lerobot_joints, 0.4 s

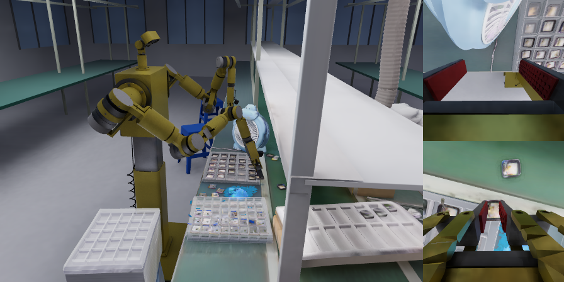R joints -45 110 -152 63 15 -87 -131, 584 -42 60, 35 7 -93, 26 -97 2, 20. L joints -138 -71 116 -116 -59 143 -57, 406 426 218, -2 0 -100, -1 -100 0, 83. Camera 492 -1495 761, -10 93 -34, 99 11 0
{"right_j1.pos": -44.9, "right_j2.pos": 109.8, "right_j3.pos": -151.9, "right_j4.pos": 62.6, "right_j5.pos": 14.9, "right_j6.pos": -87.5, "right_j7.pos": -130.9, "right_grip.pos": 24, "left_j1.pos": -137.7, "left_j2.pos": -71.5, "left_j3.pos": 115.9, "left_j4.pos": -115.6, "left_j5.pos": -59.0, "left_j6.pos": 142.7, "left_j7.pos": -57.0, "left_grip.pos": 100}

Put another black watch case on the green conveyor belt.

{"right_j1.pos": -36.2, "right_j2.pos": 106.5, "right_j3.pos": -148.4, "right_j4.pos": 43.0, "right_j5.pos": 22.5, "right_j6.pos": -70.3, "right_j7.pos": -141.1, "right_grip.pos": 34, "left_j1.pos": -137.7, "left_j2.pos": -71.5, "left_j3.pos": 115.9, "left_j4.pos": -115.6, "left_j5.pos": -59.0, "left_j6.pos": 142.7, "left_j7.pos": -57.0, "left_grip.pos": 100}
